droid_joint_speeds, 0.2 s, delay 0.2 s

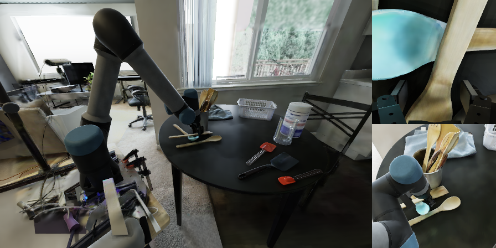R joints -199 -65 120 -156 -86 172, 565 -37 24, 19 0 -98, 18 98 3, 54. Camera 3 -568 496, 59 67 -46, 74 -67 -3

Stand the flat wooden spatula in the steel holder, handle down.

[0.01, -0.02, 0.07, -0.10, 0.00, 0.35, 0.49]
